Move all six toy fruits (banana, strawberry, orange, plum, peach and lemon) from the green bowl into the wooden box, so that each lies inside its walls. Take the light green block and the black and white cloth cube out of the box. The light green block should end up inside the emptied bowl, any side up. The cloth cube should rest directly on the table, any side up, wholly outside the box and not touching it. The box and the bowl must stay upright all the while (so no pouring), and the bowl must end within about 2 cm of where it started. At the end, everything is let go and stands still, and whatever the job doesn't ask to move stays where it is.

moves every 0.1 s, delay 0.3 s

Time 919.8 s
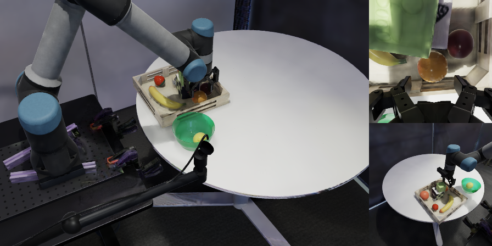C546 R516759544500600500591500542069

R489489392493456496500
R490493402494462497500
R490495412495468497500
R492497432496477498500
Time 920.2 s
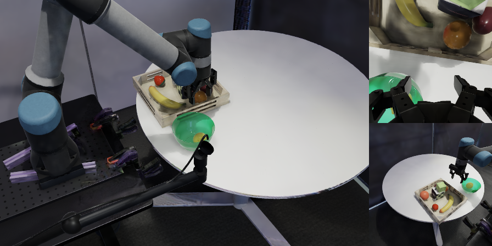C546 R515751522504600496575500566069

R493498449497484498500
R495498467498491499500
R496499480499495499500
R498499489
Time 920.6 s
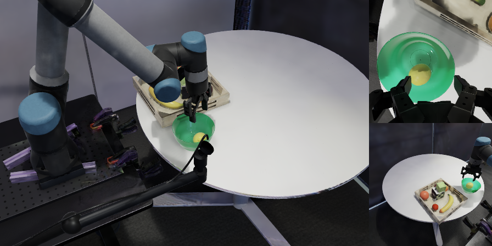C546 R514750501508599494554501584069

R498499495
R499499497
R499499499
hold
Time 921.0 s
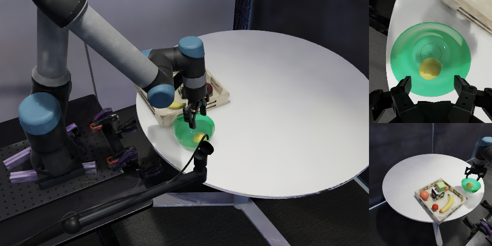C546 R513749495509599493549502587069

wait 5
R500506499502505501500
R499512497504510503500
R500528496504511503500
R501543495504510503500
R502549496503507502500
